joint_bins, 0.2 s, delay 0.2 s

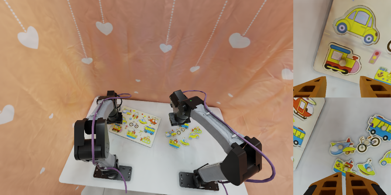R joints 29 85 72 -67 3 15, 259 -93 149, 18 5 -98, 23 -97 0, 0. L joints 9 88 58 -57 1 2, 263 266 71, 7 -1 -100, 11 -99 2, 35. Camera -109 62 811, 63 3 -78, 9 -100 3

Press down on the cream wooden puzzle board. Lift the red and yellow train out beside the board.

141 141 128 134 127 136 0 128 126 128 129 128 127 93
